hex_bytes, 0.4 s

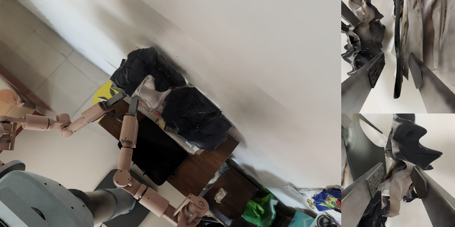R -144 1303 348, 12 8 99, 2 -100 8, 48. L -219 1437 408, 83 -31 47, 18 94 30, 44. Camera 1608, 0 98 22, 100 0 0

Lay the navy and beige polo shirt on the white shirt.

800800800800800800EC08108096EA800800800507
